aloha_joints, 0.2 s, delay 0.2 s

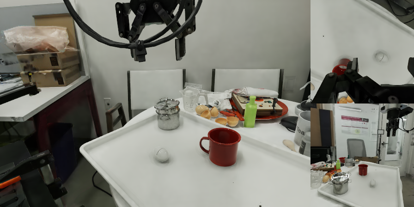R joints 2 -15 -11 -149 -7 135 -32, 417 -75 344, 0 -2 -100, -47 88 -1, 77. Camera 158 -371 423, 58 71 -39, 75 -66 -7
[0.028, -0.254, -0.200, -2.594, -0.130, 2.351, -0.561, 0.89]

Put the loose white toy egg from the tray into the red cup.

[0.133, 0.151, -0.160, -2.522, -0.002, 2.684, -1.169, 0.81]
